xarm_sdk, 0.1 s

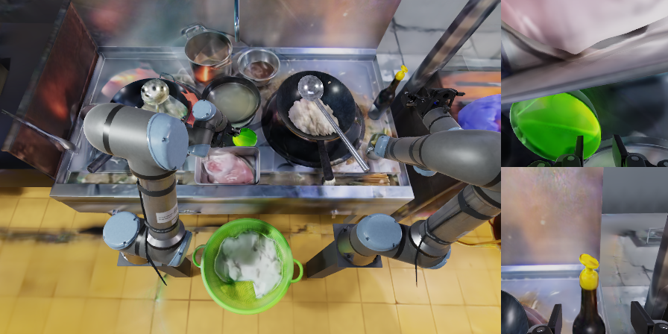R 525 -615 332, 94 0 -33, 0 -100 0, 66. L 478 85 86, 27 -26 -93, 30 94 -18, 30. Camera -220 12 1202, 43 -1 -90, 0 -100 1
right.set_servo_cartesian([524.7, -614.7, 332.3, -179.8, -70.6, -0.1])
right.set_gripper_position(644)
left.set_servo_cartesian([477.7, 84.9, 86.1, -168.9, 19.4, 166.1])
left.set_gripper_position(289)

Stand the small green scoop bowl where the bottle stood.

right.set_servo_cartesian([524.6, -614.6, 332.3, -179.8, -70.6, -0.1])
right.set_gripper_position(641)
left.set_servo_cartesian([469.5, 106.2, 170.1, -168.9, 19.4, 166.0])
left.set_gripper_position(583)
